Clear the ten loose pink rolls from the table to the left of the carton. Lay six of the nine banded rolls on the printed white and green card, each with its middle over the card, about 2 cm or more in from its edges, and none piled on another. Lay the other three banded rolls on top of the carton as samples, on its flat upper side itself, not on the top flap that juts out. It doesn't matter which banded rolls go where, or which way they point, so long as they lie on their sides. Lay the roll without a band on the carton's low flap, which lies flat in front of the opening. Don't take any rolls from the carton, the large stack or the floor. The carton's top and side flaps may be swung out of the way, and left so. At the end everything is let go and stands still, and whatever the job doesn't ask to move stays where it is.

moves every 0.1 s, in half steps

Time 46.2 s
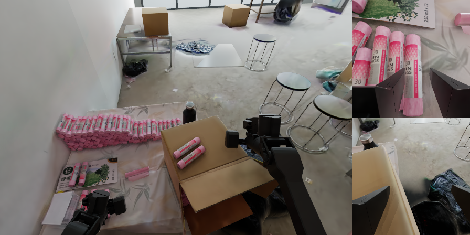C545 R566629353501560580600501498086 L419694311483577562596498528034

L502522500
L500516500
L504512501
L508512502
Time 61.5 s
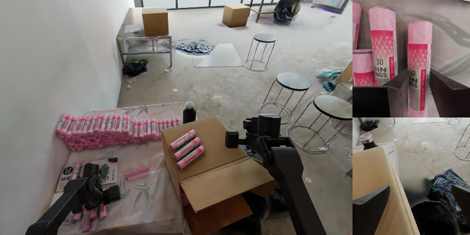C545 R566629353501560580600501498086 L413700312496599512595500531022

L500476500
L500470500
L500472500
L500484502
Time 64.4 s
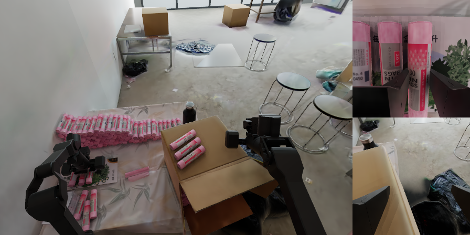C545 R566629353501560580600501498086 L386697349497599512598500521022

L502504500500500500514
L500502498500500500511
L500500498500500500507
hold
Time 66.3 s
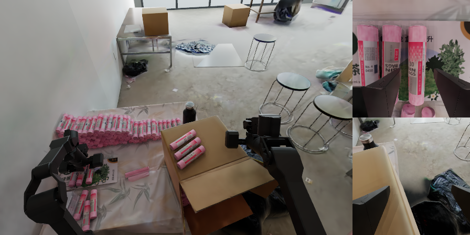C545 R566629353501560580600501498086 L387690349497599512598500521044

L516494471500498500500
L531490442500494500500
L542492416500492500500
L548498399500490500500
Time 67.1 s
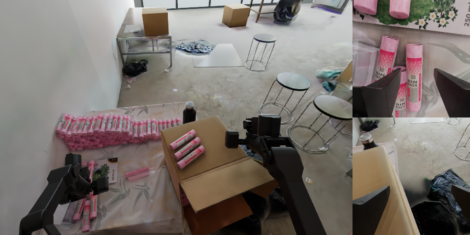C545 R566629353501560580600501498086 L402691316497599512595500530044

L520516453
L507508481
L501502496
hold
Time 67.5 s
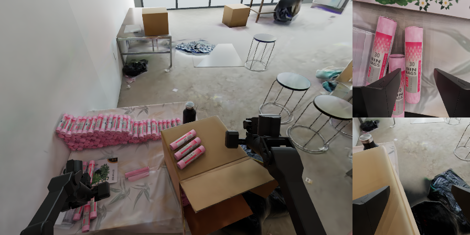C545 R566629353501560580600501498086 L404692312496599512595500531044

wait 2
L500510500500500500491
L498518500500502500491
L500524498
L500522500
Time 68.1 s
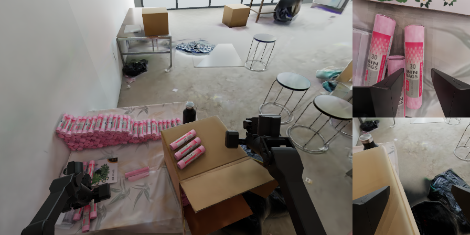C545 R566629353501560580600501498086 L403696312496599512595500530035

L500516500
L504514501
L508514502
L508512500
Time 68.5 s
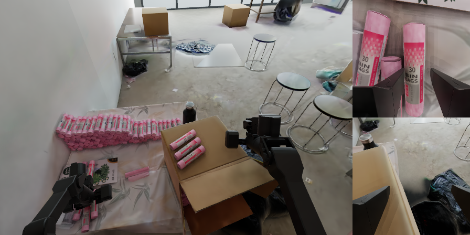C545 R566629353501560580600501498086 L404698313496599512595500530034

L506510501
L504512501
L504512501
L502506499500500500481
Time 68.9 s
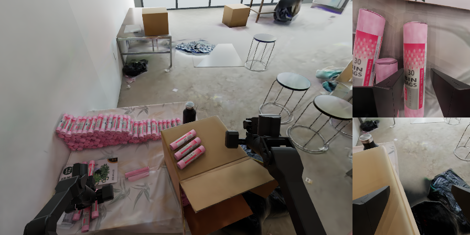C545 R566629353501560580600501498086 L405700313496599512595500530029

L500502500500500500481
L500500500500500500491
L500500500500500500494
L500500500500500500494
L500500500500500500494
L500488500500500500504
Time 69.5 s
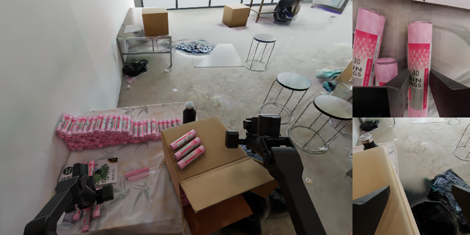C545 R566629353501560580600501498086 L405700313496599512595500530022

L500478498
L500470500
L500472498
L500482502
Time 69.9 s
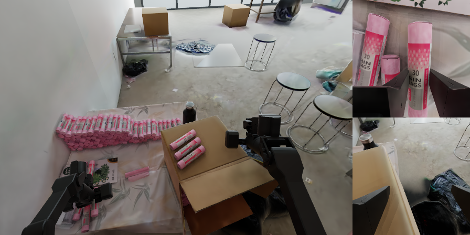C545 R566629353501560580600501498086 L405695313496599512595500530022

L500496500
hold
hold
L498496508
L492490531500502500500
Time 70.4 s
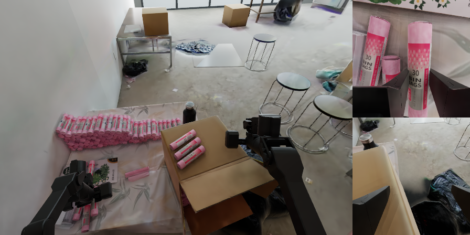C545 R566629353501560580600501498086 L405694314496599512595500530022

L483482562500506500500
L476480587500508500500
L472484604502508500500
L470492612502508500500
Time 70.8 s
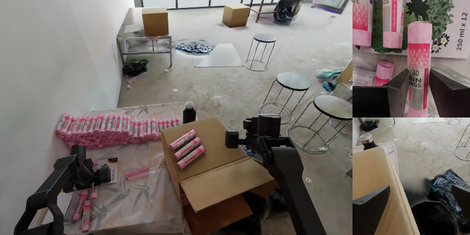C545 R566629353501560580600501498086 L400691332497599512597500526022

L471502608500508500500
L473510598500508500500
L479514577
L488510547
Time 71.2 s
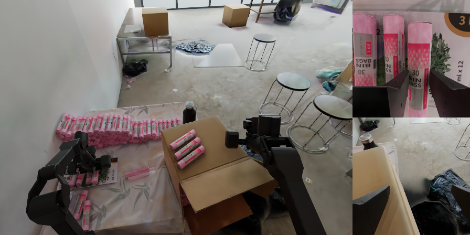C545 R566629353501560580600501498086 L395694349497599512598500521022

L495504519
L499500504
hold
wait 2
L498508501
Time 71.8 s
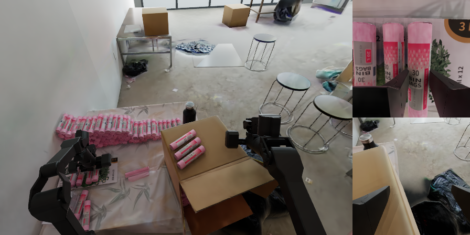C545 R566629353501560580600501498086 L394694351497599512598500521022

L498514501
L500518502
L502518500
L500512500
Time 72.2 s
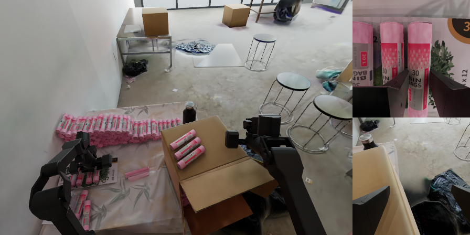C545 R566629353501560580600501498086 L394697351498599512598500521022

L500504500500502500514
L499502498500502500511
L500502498500500500507
hold
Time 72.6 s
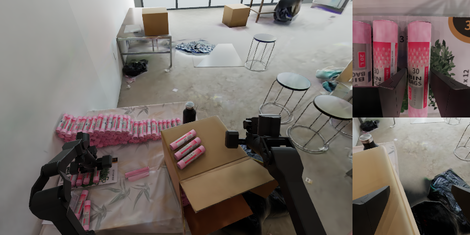C545 R566629353501560580600501498086 L394698351498599512598500521031

hold
hold
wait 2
L500488500
L500476500
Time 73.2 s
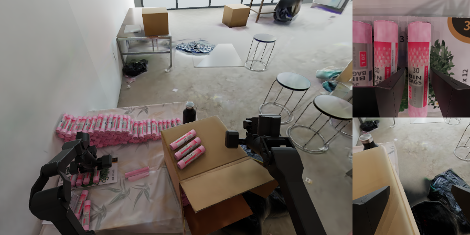C545 R566629353501560580600501498086 L394696351498599512598500521032

L500474500
L500474500500500500512
L500474500500500500512
L500482500500500500505
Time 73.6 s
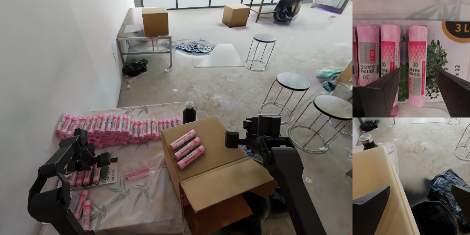C545 R566629353501560580600501498086 L394691351498599512598500521045

L500494500
hold
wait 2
L501498494
L503490470499500504500
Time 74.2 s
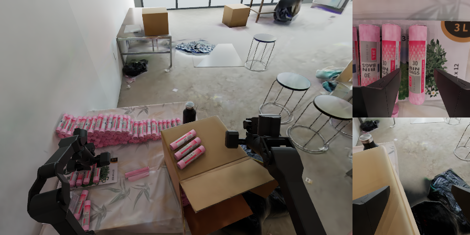C545 R566629353501560580600501498086 L395690350498599512598500521044

L503486439498498508500
L506482411498496510500
L507486390498494510500
L510492377497494512500
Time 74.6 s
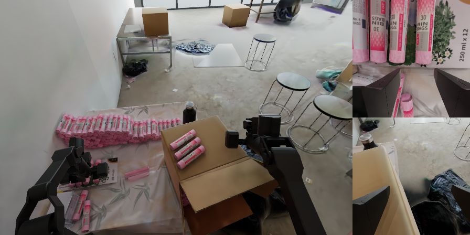C545 R566629353501560580600501498086 L396687331491599511597507523044

L512504371495492513500
L513516375495492513500
L512526386497494512500
L510528403498496510500
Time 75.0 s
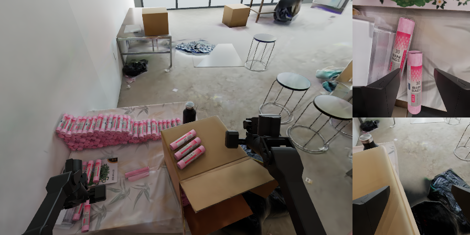C545 R566629353501560580600501498086 L398690307482598508595516527044

L508526428498496508500
L504518458
L502508484
L501502496
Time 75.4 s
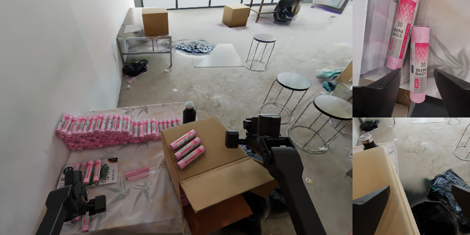C545 R566629353501560580600501498086 L399693300479597507594519529044

hold
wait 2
L498510500500502500494
L498518500500504500494
L498522500
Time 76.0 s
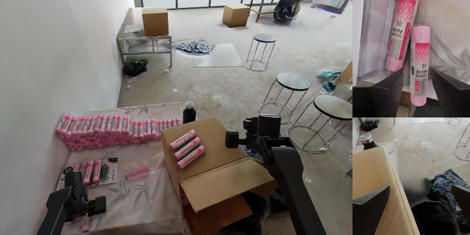C545 R566629353501560580600501498086 L398695300478597507594519527037

L500520500
L500516500
L500514500
L500514500
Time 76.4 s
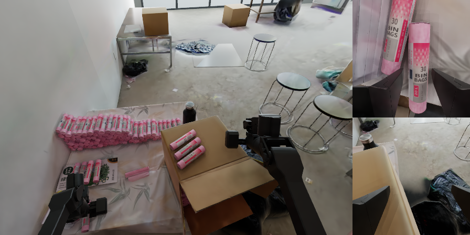C545 R566629353501560580600501498086 L398698299478597507594519527037

L500516500
L500514502
L500508502
L500504500500500500477
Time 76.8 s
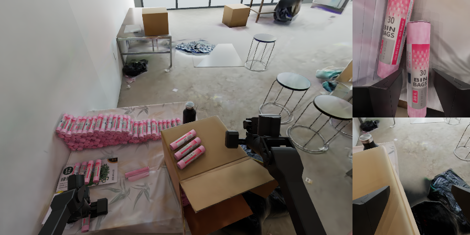C545 R566629353501560580600501498086 L398700300478597507594519527031

L500500500500500500477
L500500500500500500490
L500500500500500500494
L500500500500498500494
L500500500500500500494
L500490500500500500504
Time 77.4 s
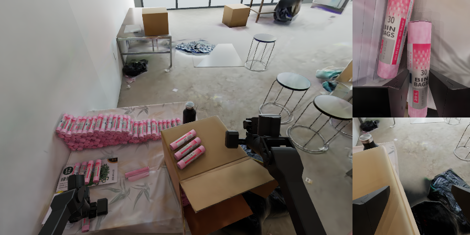C545 R566629353501560580600501498086 L398700300478597507594519527021

L500478500
L500472500
L500472500
L500484500
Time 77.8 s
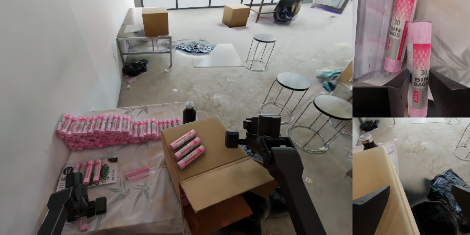C545 R566629353501560580600501498086 L398695299479597507594519527021

L500492502
hold
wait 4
L500496508
L499488529501502496500
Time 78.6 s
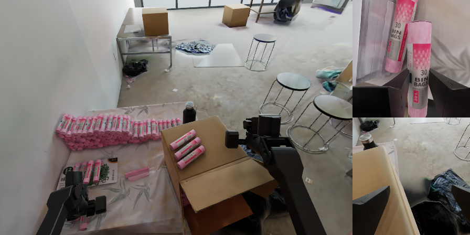C545 R566629353501560580600501498086 L398694301479597507594519527021

L498478557502502492500
L499472586504504491500
L502472610505504489500
L504478625503506488500
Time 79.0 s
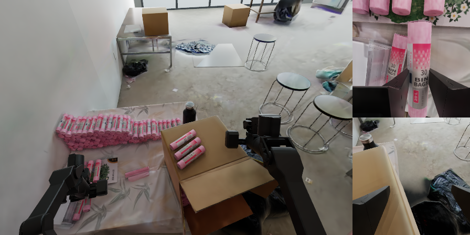C545 R566629353501560580600501498086 L398689319485598509596512525021

L508488632503506488500
L515500630503506486500
L518512620503504486500
L519516606503504488500
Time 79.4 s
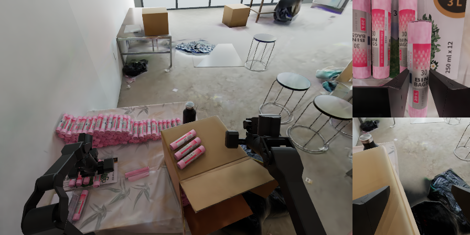C545 R566629353501560580600501498086 L401690344495599512598503521021

L517518581502502492500
L511512548
L503506519
L499502504
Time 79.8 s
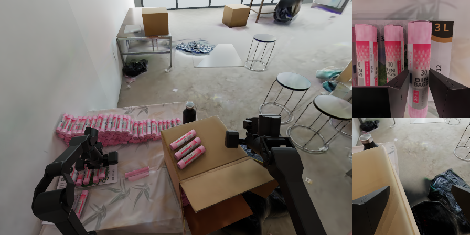C545 R566629353501560580600501498086 L403692352497599512598500521021

hold
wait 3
L500508500
L498516500
L500522502
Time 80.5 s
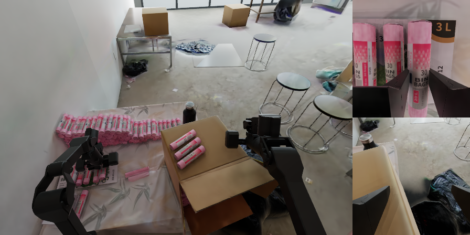C545 R566629353501560580600501498086 L403694352497599512598500521021

L500520500
L500512500
L500512500
L500514502
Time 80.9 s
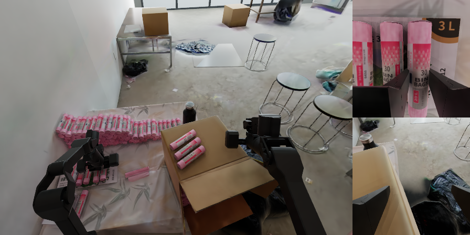C545 R566629353501560580600501498086 L403697352497599512598500521021

L500514500
L500508500498502500514
L500504500498502500512
L500502500500500500507
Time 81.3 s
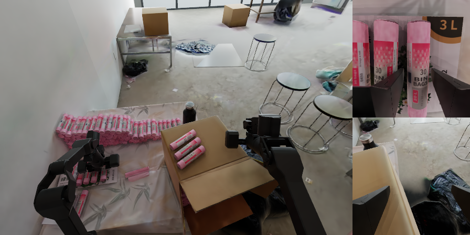C545 R566629353501560580600501498086 L403698352497599512598500521033

hold
hold
hold
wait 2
L500488500
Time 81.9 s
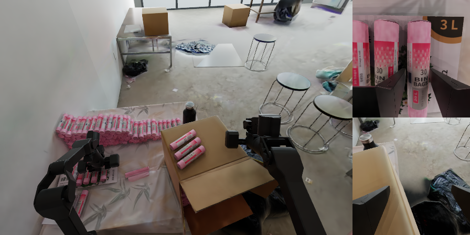C545 R566629353501560580600501498086 L403698352497599512598500521032

L500476498
L500472500
L500474500500500500513
L500474502500500500513
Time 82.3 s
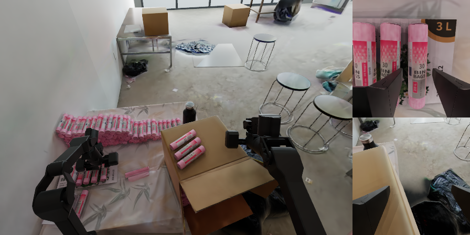C545 R566629353501560580600501498086 L403693352497599512598500521043

L500484500500500500505
L502494500
hold
hold
L478500466494504509500
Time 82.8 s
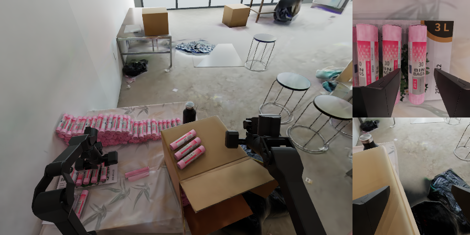C545 R566629353501560580600501498086 L402691351497599511598501520044

L432498386474516531500
L405494320456524545500
L425494339458522537500
L466496423479512517500
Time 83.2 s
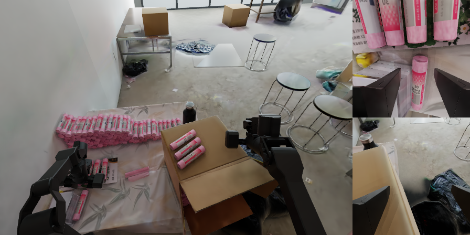C545 R566629353501560580600501498086 L388690324474596490596526503044

L494500484495504503500
hold
hold
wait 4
L500510502502500500491
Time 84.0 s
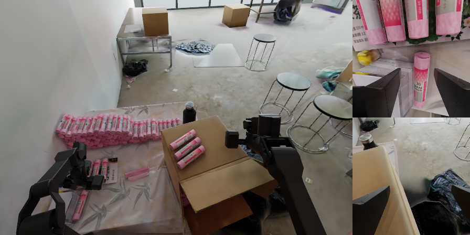C545 R566629353501560580600501498086 L388690323474596490596527502040

L500524502500500500491
L500530502
L501522502
L500520500
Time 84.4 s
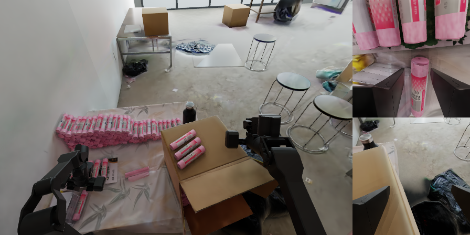C545 R566629353501560580600501498086 L388695323474596490596526502034

L500522500
L500528500
L500526500
L498518500
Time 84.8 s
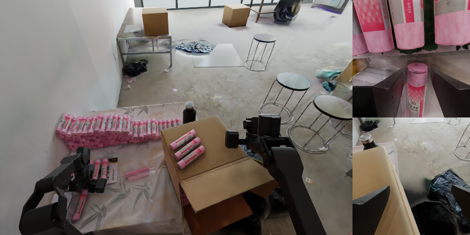C545 R566629353501560580600501498086 L388699323474596490596527502034

L500508498500500500480
L502502500500500500480
L500500500500500500491
L500500500500502500493
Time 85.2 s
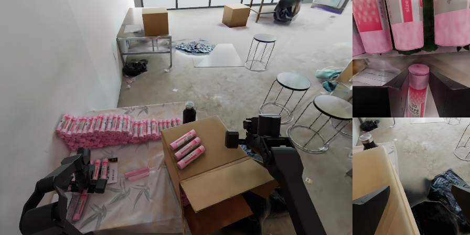C545 R566629353501560580600501498086 L388700323474596490596527502021

L499502498500500500493
L500502500500500500494
L500490498500500500504
L500478500
L500470500
L500468500
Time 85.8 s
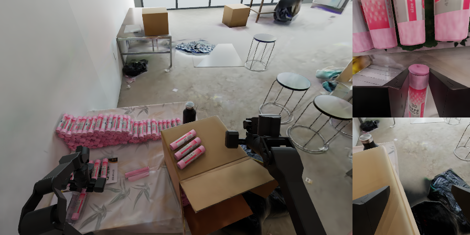C545 R566629353501560580600501498086 L388696323474596490596526502021

L500470498
L500470500
L500470500
L500474502
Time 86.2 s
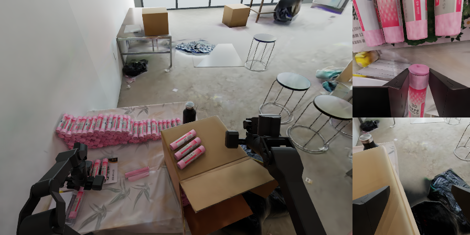C545 R566629353501560580600501498086 L388690323474596490596527502021

L500488500
L500496500
hold
hold
L502498509500500498500
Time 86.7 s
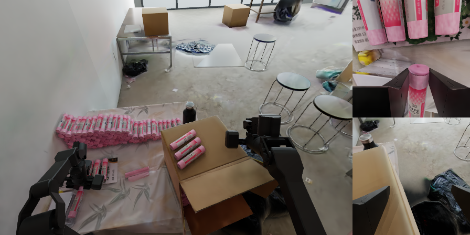C545 R566629353501560580600501498086 L388689323474596490596526502021

L512494534502496492500
L527490566505492487500
L541490591506488483500
L555492602505486479500
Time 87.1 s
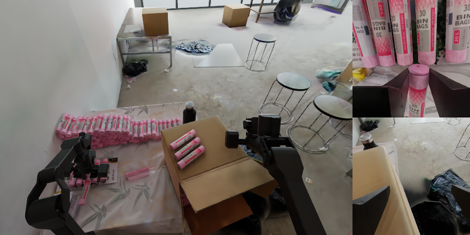C545 R566629353501560580600501498086 L394688337484598491598517508021

L565498605504486476500
L567502597501486478500
L564504582501486480500
L554506563500488485500
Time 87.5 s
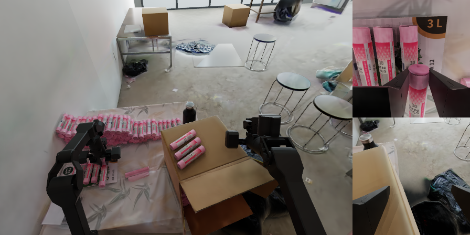C545 R566629353501560580600501498086 L407689355499600491598503518021

L536504538499494489500
L515500516
hold
hold
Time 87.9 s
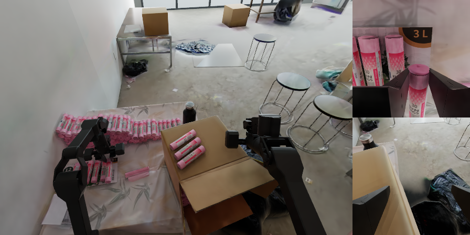C545 R566629353501560580600501498086 L410689359502600490598500520021

hold
hold
L498512501
L497522505
L499516504
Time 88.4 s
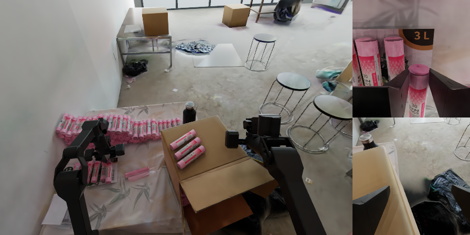C545 R566629353501560580600501498086 L410692359502599490598500520021

L500516502
L500520500
L500518500
L500516500
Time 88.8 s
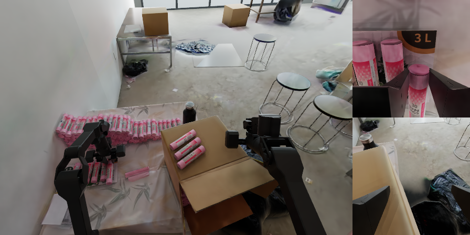C545 R566629353501560580600501498086 L410695359502599490598500520021

L500516500
L500518500
L502510500
L500506500500500500514
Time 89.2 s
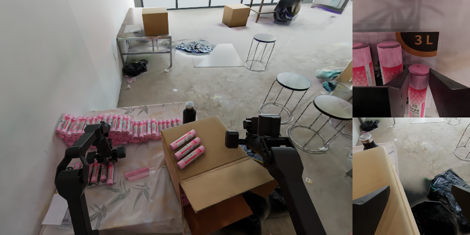C545 R566629353501560580600501498086 L410698359502600490598500520023

L500500500500500500512
L500500500500500500507
hold
hold
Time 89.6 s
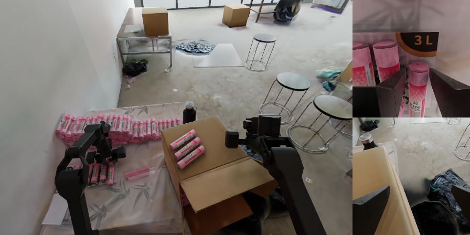C545 R566629353501560580600501498086 L410697360502600490598500520031

hold
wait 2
L500488500
L500478498
L502472500
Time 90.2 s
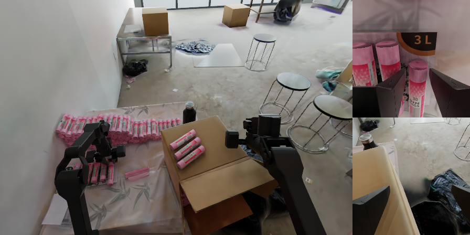C545 R566629353501560580600501498086 L410695360502600490598500520031

L500472498500500500513
L500474498500500500513
L500484502
L498492500
